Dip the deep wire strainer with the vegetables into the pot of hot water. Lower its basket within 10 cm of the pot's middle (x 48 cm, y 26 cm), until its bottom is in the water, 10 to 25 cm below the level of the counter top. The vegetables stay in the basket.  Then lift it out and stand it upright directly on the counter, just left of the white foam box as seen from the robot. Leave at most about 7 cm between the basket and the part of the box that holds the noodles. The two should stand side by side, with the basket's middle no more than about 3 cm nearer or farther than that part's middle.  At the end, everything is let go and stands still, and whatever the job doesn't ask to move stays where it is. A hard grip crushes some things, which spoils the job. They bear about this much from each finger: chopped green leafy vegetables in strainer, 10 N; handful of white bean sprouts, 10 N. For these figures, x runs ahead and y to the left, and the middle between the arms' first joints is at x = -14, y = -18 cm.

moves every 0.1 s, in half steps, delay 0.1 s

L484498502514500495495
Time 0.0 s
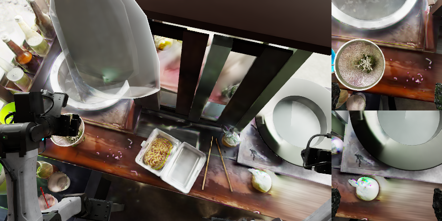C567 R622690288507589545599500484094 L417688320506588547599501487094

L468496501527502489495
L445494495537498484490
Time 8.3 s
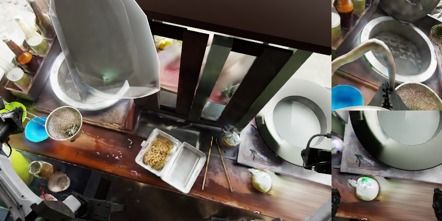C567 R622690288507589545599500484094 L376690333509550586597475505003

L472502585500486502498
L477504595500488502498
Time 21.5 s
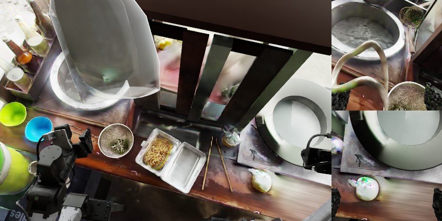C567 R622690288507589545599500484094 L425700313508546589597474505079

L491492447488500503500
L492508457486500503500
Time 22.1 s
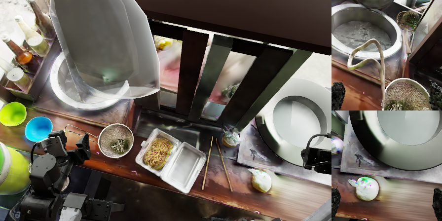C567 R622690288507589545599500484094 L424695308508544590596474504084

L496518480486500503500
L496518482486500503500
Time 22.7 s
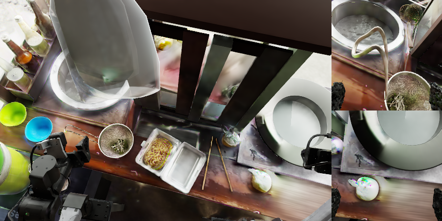C567 R622690288507589545599500484094 L424697305508549587597475505084

hold
hold
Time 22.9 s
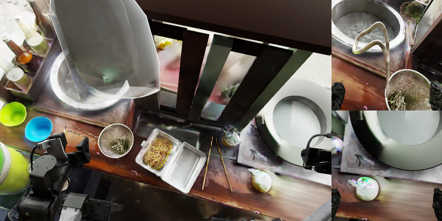C567 R622690288507589545599500484094 L424698305508550586597475506084

hold
hold
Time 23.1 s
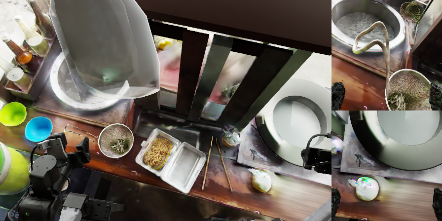C567 R622690288507589545599500484094 L424698305508550586597475506084

hold
hold
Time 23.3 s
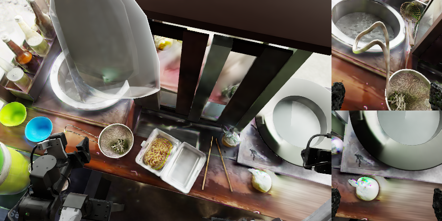C567 R622690288507589545599500484094 L424698305508550586597475506084

hold
hold
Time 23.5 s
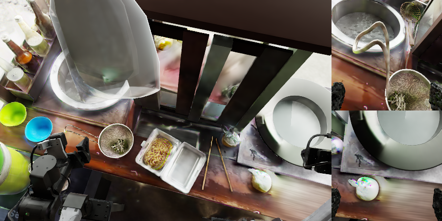C567 R622690288507589545599500484094 L424698305508550586597475506084

hold
hold
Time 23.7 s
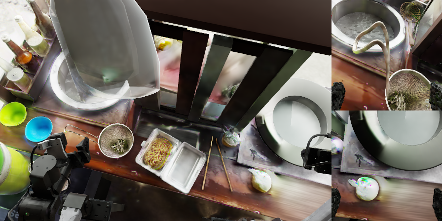C567 R622690288507589545599500484094 L424698305508550586597475506084

hold
hold
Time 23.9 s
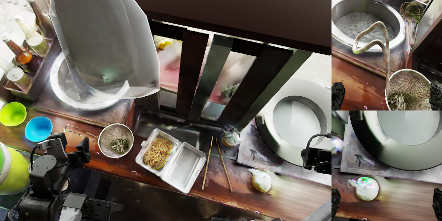C567 R622690288507589545599500484094 L424698305508550586597475506084

hold
hold
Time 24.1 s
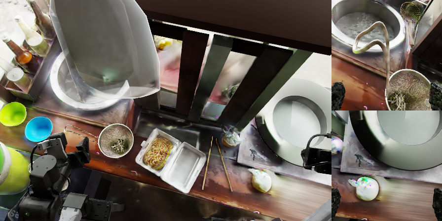C567 R622690288507589545599500484094 L424698305508550586597475506084

done
